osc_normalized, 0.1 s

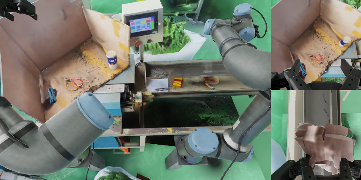R 553 -670 131, 0 -34 -94, -100 0 0, 49. L 390 396 511, 48 -3 -87, -1 -100 2, 87. Camera -175 -26 860, 53 0 -85, -2 -100 -2

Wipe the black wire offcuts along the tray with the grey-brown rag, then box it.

[-0.015, 0.134, -0.030, -0.025, -0.002, 0.000, 0.75, 0.000, 0.000, 0.000, 0.000, 0.000, 0.000, -1.00]
